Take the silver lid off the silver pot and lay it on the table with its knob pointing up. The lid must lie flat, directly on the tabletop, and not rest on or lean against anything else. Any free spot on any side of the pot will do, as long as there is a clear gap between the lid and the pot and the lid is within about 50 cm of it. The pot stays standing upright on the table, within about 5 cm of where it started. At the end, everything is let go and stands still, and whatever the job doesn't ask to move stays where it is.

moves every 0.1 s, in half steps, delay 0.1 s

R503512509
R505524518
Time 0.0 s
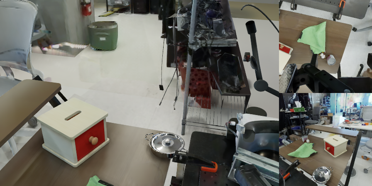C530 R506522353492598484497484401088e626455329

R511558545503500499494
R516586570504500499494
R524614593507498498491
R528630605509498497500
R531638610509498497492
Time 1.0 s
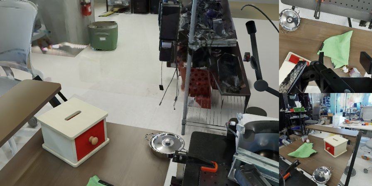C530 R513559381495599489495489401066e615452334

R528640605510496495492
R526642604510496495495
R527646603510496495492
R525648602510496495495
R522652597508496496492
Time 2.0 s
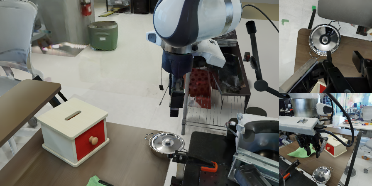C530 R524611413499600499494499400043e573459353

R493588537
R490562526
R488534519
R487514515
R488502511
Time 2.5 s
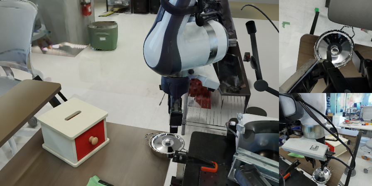C530 R524626417501600500495500400043e560469361

R491496510
R491496508
R494498506
R497498503
hold
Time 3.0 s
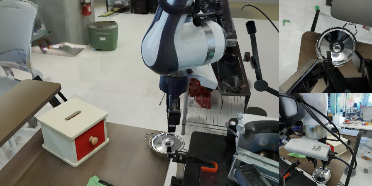C530 R523626418500600500496500400043e560469362

hold
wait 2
R500510500
R497520501
R495542503
R494560506
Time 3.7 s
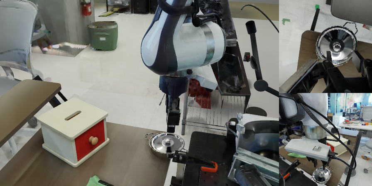C530 R522627418499600500496500400043e559470362

R496568507
R498570508
R498562508
R498552508
R496538507
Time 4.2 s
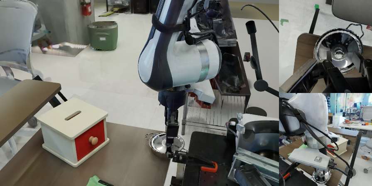C530 R522637418499600500496500400043e555476367

R496526505
R496516505
R497508503
R499504504
R499504502
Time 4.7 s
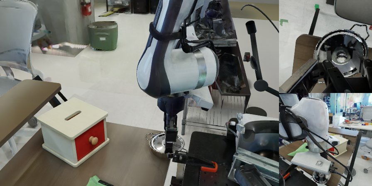C530 R522640419499600500496500400043e553479370

R499504502501500498460
R499504502501500498460
R500504500501500498460
R503506499499500497469
R505508497499500497479
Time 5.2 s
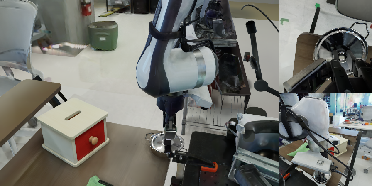C530 R521640419499600500496500400020e553479370

R505508497499500497482
R505508497499500497482
R505508497499500497482
R505508497
R505508497
R505508497
R505508497
R505508497
R505508497
R505508497
R505508497
R505508497
R505508497
R505508497
R505508497
R505498497
R505490497
R498468493
R491446489
R457436470
R425428450
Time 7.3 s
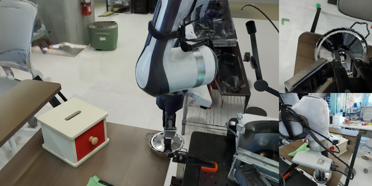C530 R521639420499600501497501400018e553479368

R398438431
R384454420
R391478425
R403496434
R426522454499504496490
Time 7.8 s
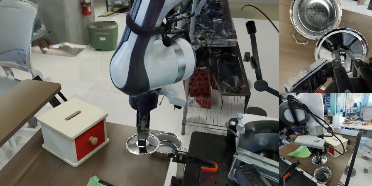C530 R500632407498600500498500400018e549476358

R442546470500504494490
R465562485500504494490
R479568494500504494490
R487562500
R490550505
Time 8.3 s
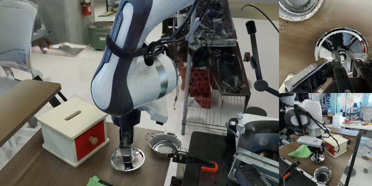C530 R492640401500600499498499400018e542483356

R490534505
R490522505501506503490
R490508505501506503490
R491500503499506502490
R494498500
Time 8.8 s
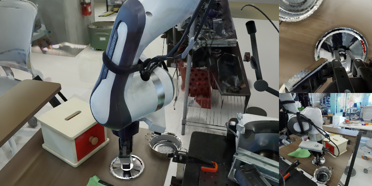C530 R491647402501600500498500400018e538488358

R494498500
R494498498
R494498498
R496498499
hold
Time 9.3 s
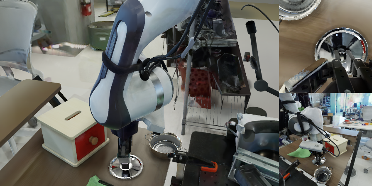C530 R491647402500600500497500400018e538489358

hold
hold
hold
hold
R503498499500498500540
